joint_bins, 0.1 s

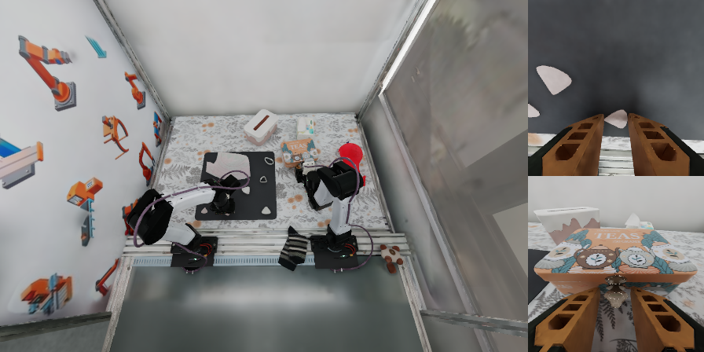R joints 21 113 18 79 12 3, 378 -199 43, 95 15 -28, 15 -99 1, 36. L joints -41 80 38 -47 -2 -44, 150 176 14, 1 1 -100, 6 -100 0, 29. Camera -177 -15 954, 48 1 -88, -1 -100 -2

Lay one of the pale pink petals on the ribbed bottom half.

128 128 128 128 128 128 93 128 128 128 128 128 128 60
